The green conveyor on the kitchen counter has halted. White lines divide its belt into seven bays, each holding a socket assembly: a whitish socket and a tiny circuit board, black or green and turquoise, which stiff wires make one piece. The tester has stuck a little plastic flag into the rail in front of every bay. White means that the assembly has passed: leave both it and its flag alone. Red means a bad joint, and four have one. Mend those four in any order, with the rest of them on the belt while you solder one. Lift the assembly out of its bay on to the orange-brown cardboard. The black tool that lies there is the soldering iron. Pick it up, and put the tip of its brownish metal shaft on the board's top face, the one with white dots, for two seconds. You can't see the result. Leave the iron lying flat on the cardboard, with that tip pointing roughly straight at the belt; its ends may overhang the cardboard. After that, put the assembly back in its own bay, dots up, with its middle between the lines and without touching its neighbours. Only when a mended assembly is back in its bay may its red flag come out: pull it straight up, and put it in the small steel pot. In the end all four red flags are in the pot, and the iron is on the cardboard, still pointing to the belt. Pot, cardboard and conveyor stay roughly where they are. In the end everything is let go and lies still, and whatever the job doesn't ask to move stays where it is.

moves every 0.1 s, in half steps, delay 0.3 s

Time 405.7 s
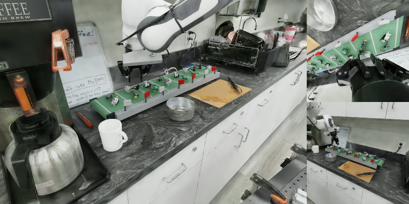C530 R480576429492594532403500475046e589485356

R500584488
R501570492
R499540496
R499518496
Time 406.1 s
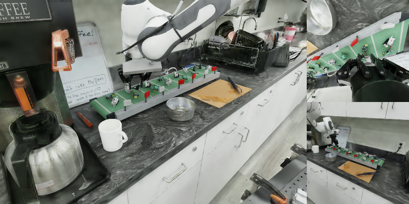C530 R480588427493595531403502475046e587488357

hold
R499496496
R499496496
R502496498
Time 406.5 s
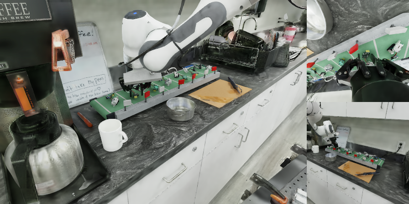C530 R480592427493595531403502475046e586490358

R504498497498500502460
R505498495498500500460
R507496495498500500460
R505496495498500500467
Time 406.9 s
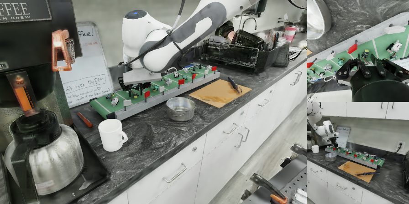C530 R479592427492595532403500474043e586490358

R505496495498500500476
R504496497498500500476
R502496500498500500476
hold
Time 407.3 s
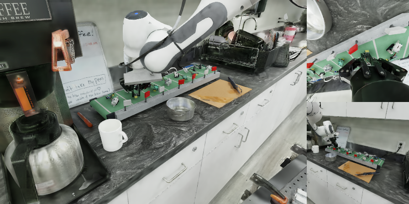C530 R480592427492595531403500474024e586489358

hold
hold
R497502496
R497502496
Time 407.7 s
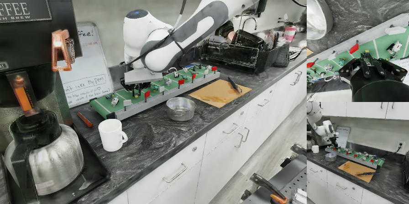C530 R480591427492595532403500474024e586489358

hold
hold
hold
R498474498
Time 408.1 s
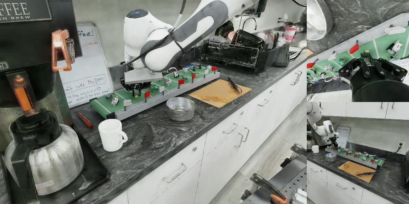C530 R480591427492595531403500475024e587488358

R498446498
R525408504
R554380510
R608400519
R655434522
R687472519
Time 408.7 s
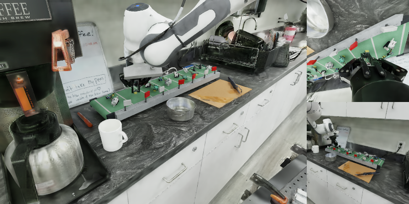C530 R480582427490595531403498474024e590484356

R697494518500500498490
R698502514
R696500512
R694494512
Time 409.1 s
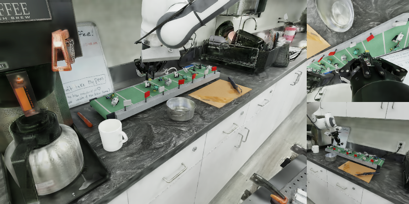C530 R502574433492595531403500475024e602473352

R690490513
R686488513502500500490
R682486514
R678486516
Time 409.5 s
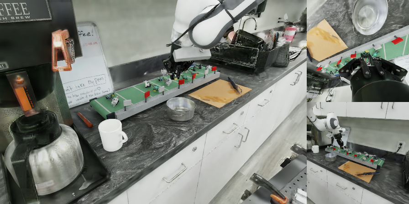C530 R531575437492595530403500476024e615465346

R675486519
R675488521
R673488523
R655520522504498501490
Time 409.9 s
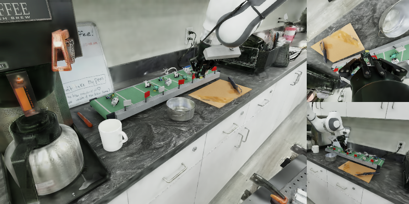C530 R559575441493595529403500477024e625460339

R638552520
R589586513
R548608509
R510604511
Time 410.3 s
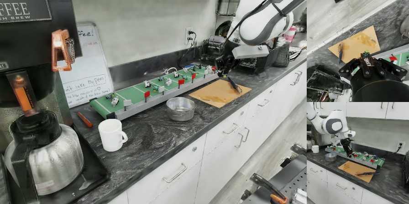C530 R585578444493595530403500478024e631458335

R492594517
R489570522
R490548526
R490532526
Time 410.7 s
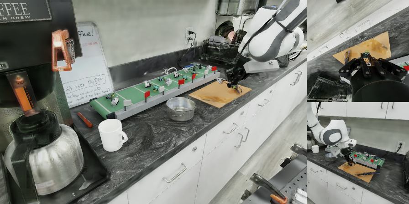C530 R592593442492595530402499478024e630460341

R490524526
R488516526
R487510524
R485504524
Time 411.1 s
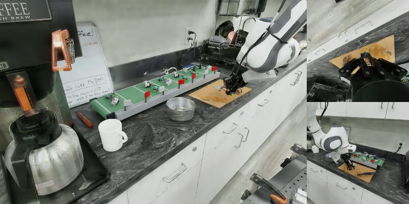C530 R593599442492595529403499477024e628462347

R485502524
R485500524
R485500524
R487502522
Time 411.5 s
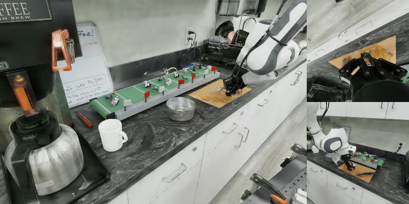C530 R593600442492595529403499476024e628462348

R490504516
R496504511
R499502504
hold
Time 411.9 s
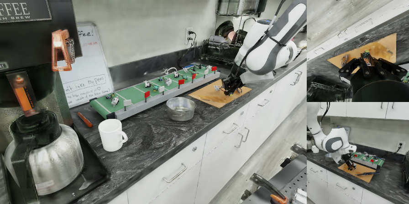C530 R591600445492595531403500476024e627463349

hold
R501498496
R501498496
R501498496
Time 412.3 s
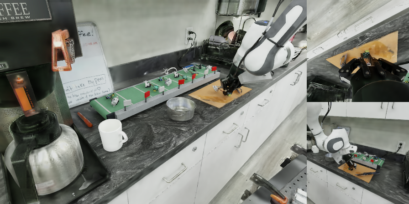C530 R591601445492595531403500476024e627463350

R501498496
R501498496
R501498496
R501498496
R501498496
R501498496
R501498496
R501498496
R502496498
R502496498
R502496498
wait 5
R500500502500500500522
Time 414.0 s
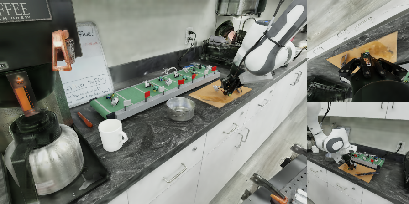C530 R591601445492595531403500476024e627463350

R500500502500500500522
R500500502500500500522
R500500502500500500514
R500500502500500500505
hold
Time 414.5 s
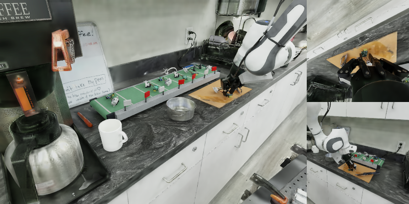C530 R591600445492595531403500476042e627463350

R500472502
R500446502
R505434505498482500500
R507436503498470498500
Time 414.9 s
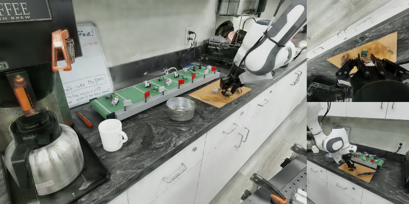C530 R591599445492595532403500476047e628462348

R509438505496452499500
R507452503496452499500
R508466511494440499500
R504480514494442499500
